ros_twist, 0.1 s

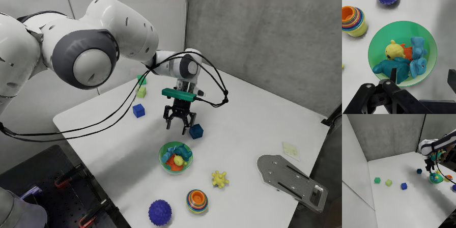R 587 -68 159, -54 -24 -81, -27 96 -11, 74. Camera 195 -399 750, 53 49 -69, 69 -72 2

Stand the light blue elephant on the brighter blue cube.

twist: {linear: {x: -0.018, y: -0.004, z: -0.022}, angular: {x: 0.00, y: 0.00, z: 0.00}}
gripper: {position: 0.074}
